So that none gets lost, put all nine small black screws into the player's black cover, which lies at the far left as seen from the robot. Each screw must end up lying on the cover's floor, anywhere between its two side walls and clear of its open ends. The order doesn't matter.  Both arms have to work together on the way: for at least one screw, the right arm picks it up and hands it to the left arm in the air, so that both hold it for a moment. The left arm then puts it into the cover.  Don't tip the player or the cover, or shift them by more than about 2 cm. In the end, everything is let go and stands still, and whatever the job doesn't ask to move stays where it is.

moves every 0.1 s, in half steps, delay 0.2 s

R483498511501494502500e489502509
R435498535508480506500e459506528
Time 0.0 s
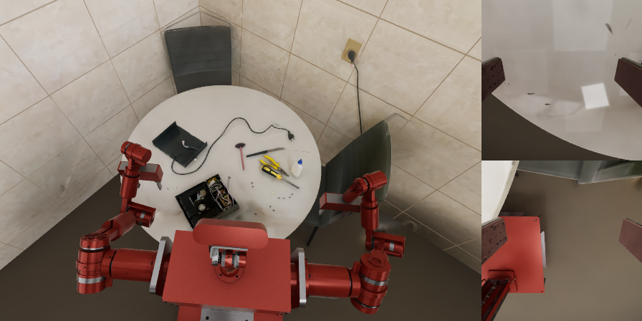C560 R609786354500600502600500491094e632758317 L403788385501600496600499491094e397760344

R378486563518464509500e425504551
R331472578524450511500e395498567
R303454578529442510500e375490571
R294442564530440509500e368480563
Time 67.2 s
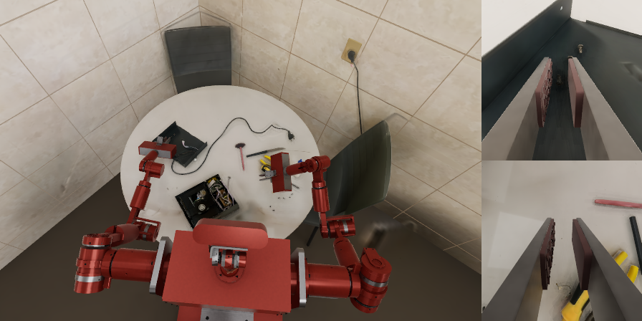C560 R531784397448582524494469595014e593761329 L411801463512553584599499486013e401770331

hold
L500484500
L500468500
L500450500
L500436500
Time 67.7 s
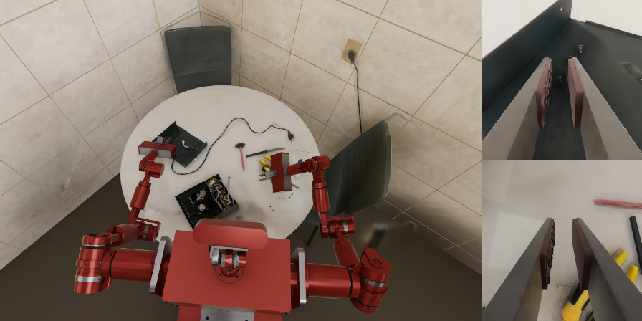C560 R531784397448582524494469595014e593761329 L411799463512554584599500486013e401769332

L500460500
L500492500
hold
hold
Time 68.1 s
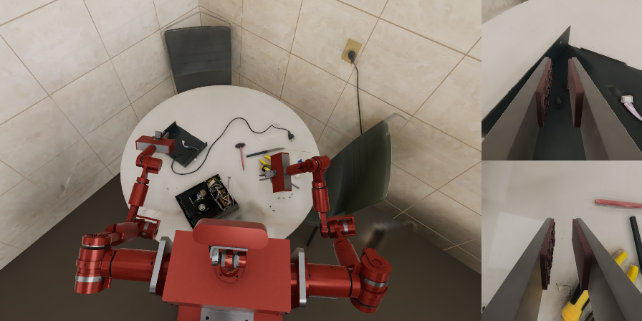C560 R531784397448582524494469595014e593761329 L411789463512553584599500486013e400768333

hold
R499506493500494497500e498500501
R501524476502480483500e494498502
R507542455505462468500e488496504
R516552441504448458500e484496505
R527552432503440453500e482494507
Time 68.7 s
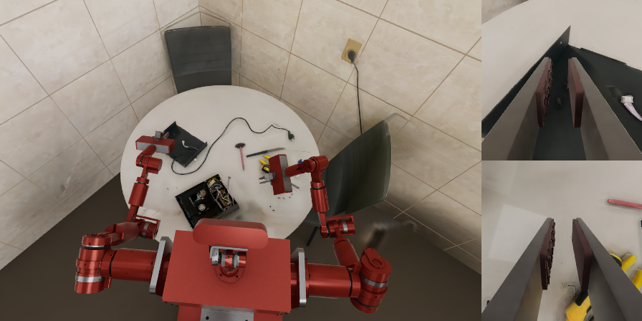C560 R532789392456588518476469592014e591761330 L411789463512553584599500486013e400768334

R537548431501436450500e479494506
R544538436498440453500e479492506
R542524447497446458500e482494507
R537516463495458468500e487494506
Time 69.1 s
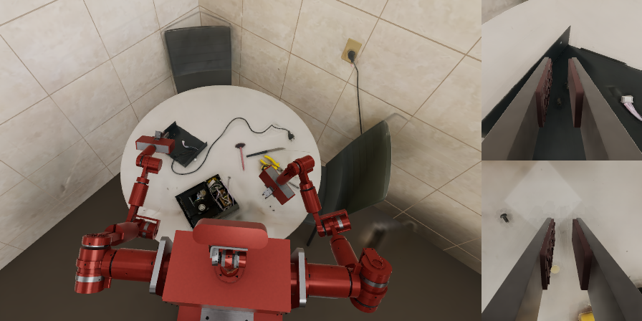C560 R540800377485599504429486569014e588759331 L411789463512553584599500486013e400768334

R524506478496476480500e491496505
R508502491499492493500e496498501
hold
hold
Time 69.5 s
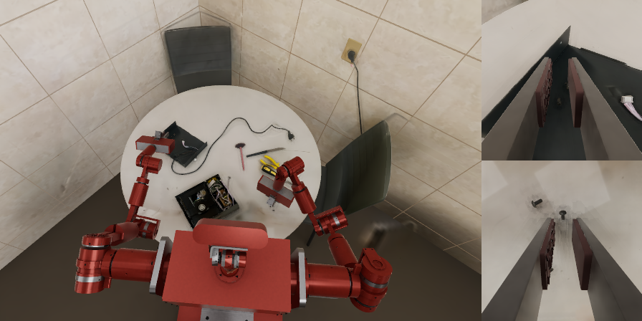C560 R545802372500600500415500553014e586759332 L411789463512553584599500486013e400768334

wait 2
R500502500
R500504500
R500504500500498500500
R500504500
R500506500
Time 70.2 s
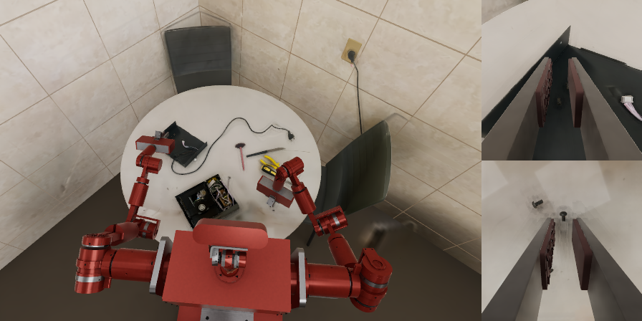C560 R545802372500600500415500552014e586759331 L411789463512553584599500486013e400768334

R500504500
R500504500500498500500
R500504500
R500506500
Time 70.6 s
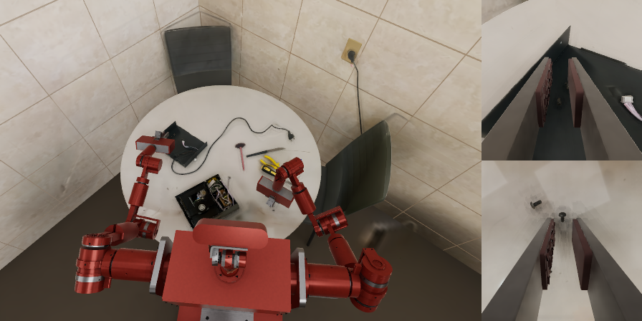C560 R544803372500600501414500552014e586759331 L411789463512553584599500486013e400768334

R500506500500498500500
R500504500
hold
R500504500
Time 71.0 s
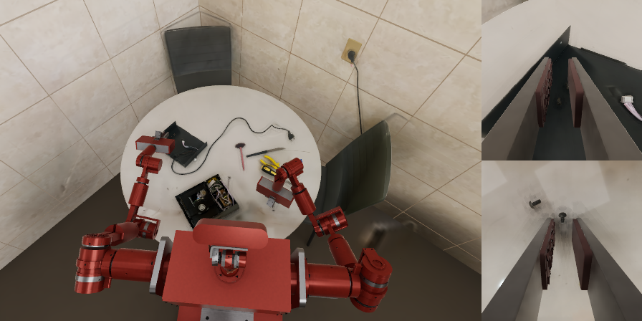C560 R545804372500600501414500551014e586759331 L411789463512553584599500486013e400768334

R500506500
R500506500
R500504500
R500504500
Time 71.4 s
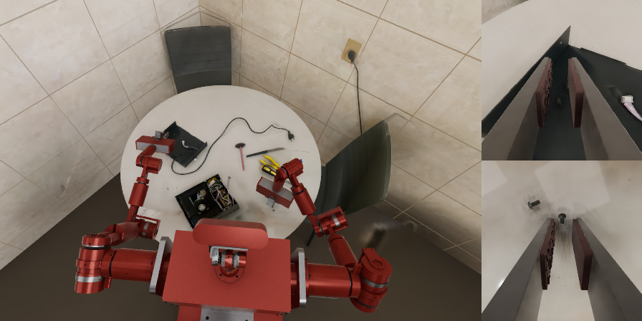C560 R544804372500600501414500551014e586760331 L411789463512553584599500486013e400768334

R500500500
R500500500
R500500500
R500498500
hold
R500500500500500500486
R502500499500500500486
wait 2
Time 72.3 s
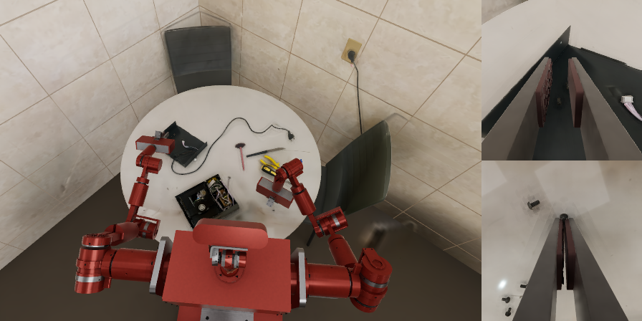C560 R544804372500600501414500551001e586760331 L411789463512553584599500486013e400768334

hold
R500492500
R500484500
R500478500
R500472500
R500482500
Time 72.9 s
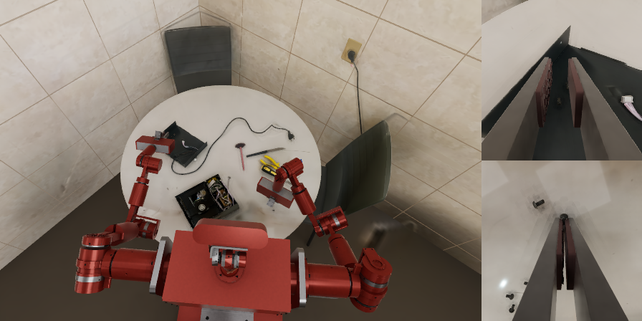C560 R545802372501600500414500550001e586759331 L411789463512553584599500486013e400768334

hold
hold
hold
R494500505501506504499e500500500
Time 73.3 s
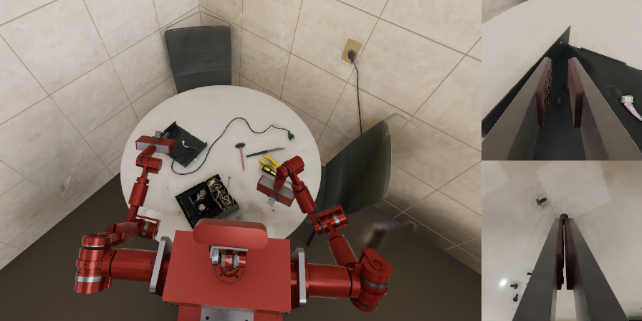C560 R545800372501600500413500550001e586758332 L411789463512553584599500486013e400768334

R481496518501520514499e506502498
R468490534504536527499e510504497
R459482548505552537499e516508492
R456472559501562546499e518510490
R460460568499564550499e521510491
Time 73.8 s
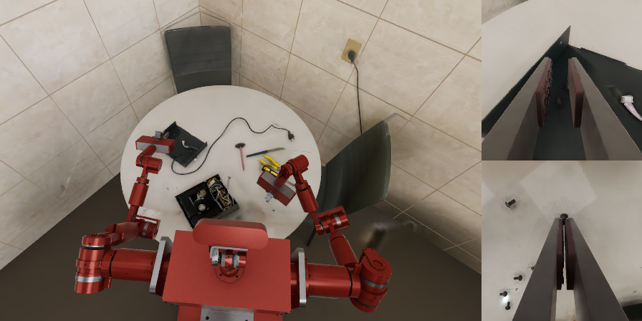C560 R538797379482598506431484571001e588759332 L411789463512553584599500486013e400768334

R472454570498562548499e521510491
R482452564495556545499e518508490
R490458552493544536499e514506491
R498474533496526521499e507504497
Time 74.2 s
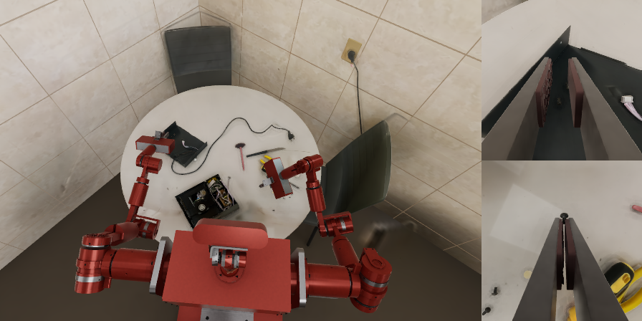C560 R531788393454587519480469593001e591760330 L411789463512553584599500486013e400768334

R502490512499510508499e505502496
hold
hold
hold
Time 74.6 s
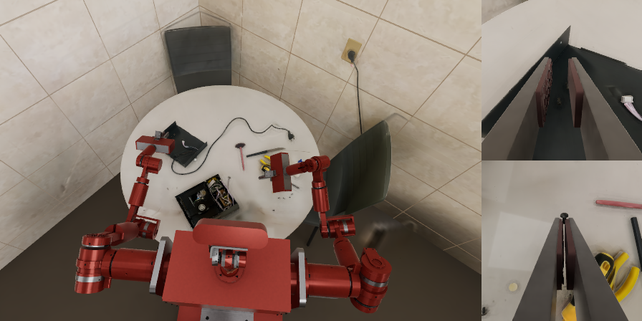C560 R531784397448582524494469595001e593761329 L411789463512553584599500486013e400768334

hold
L514496501503504500500e498500501
L552484504504514502500e497496505
L603470504507528505500e499492514
L650460497511540507500e502488519
L684454482513550507500e502486522
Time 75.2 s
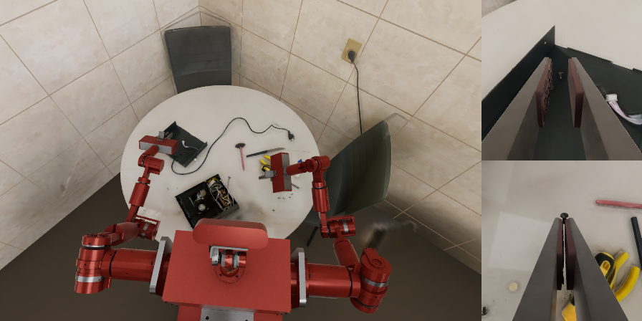C560 R531785397448582524494469595001e593761329 L422788463520552583597502475013e400768335

L712454459515558509500e503484526
L723458432515562509500e503480529
L725466402514566511500e504480530
L715478377514566511500e506478529
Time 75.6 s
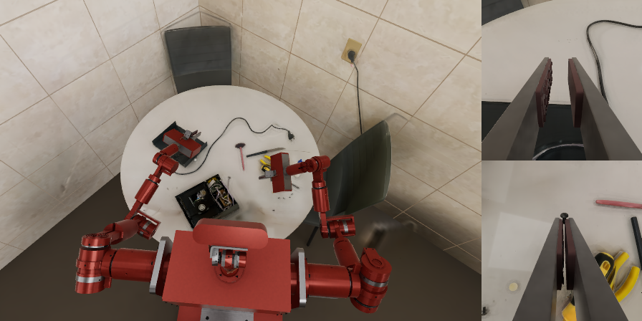C560 R531785397448582524494469595001e593761329 L466778455551546573578512438013e401764340

L694492358513566510500e506478526
L668506345512562511500e507480525
L634516347509554511500e508482522
L606522355508550509500e507484518
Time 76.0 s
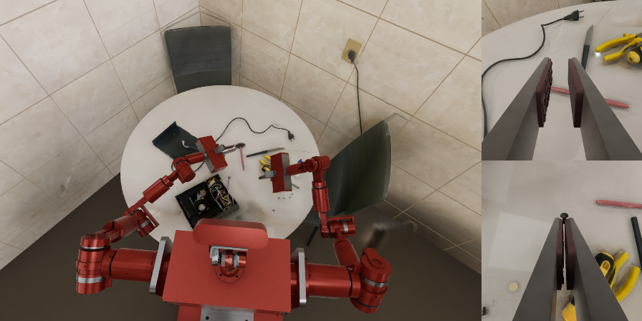C560 R531785397448582524494469595001e593761329 L509776425577545546539524411013e402760345

L577522376505540506500e504486515
L546518408502528506500e503490510
L524512444501516504500e502494506
L509504480501506502500e500498503
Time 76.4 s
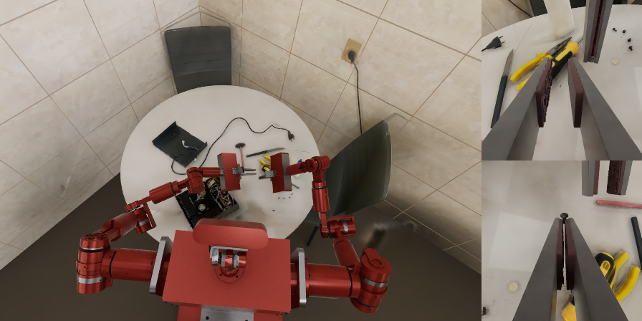C560 R531785397448582524494469595001e593761329 L526781398585548523509529405013e403757348

L502502496
hold
hold
hold
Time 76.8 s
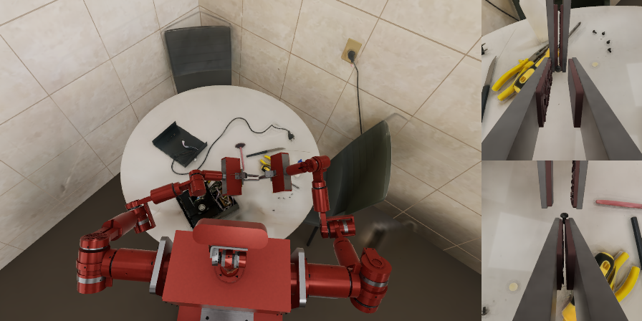C560 R531785397448582524494469595001e593761329 L528781396585549521506530405013e404758348

L501500502
L504502502
L504502502e521522478
L504502502e527528473
L506502501
L507502499
L504502499
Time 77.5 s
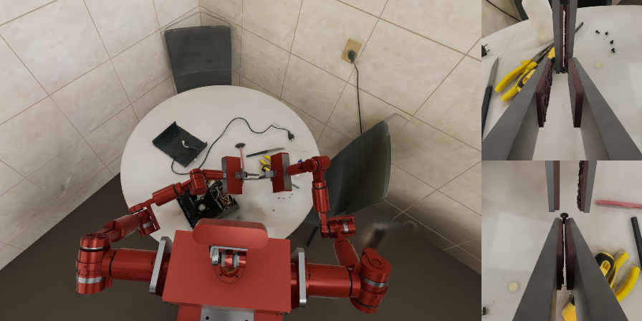C560 R531785397448582524494469595001e593761329 L529781397585548521506530405013e407760346

L503502500e519516482
L504502502e522516480
L506504501
L506502501
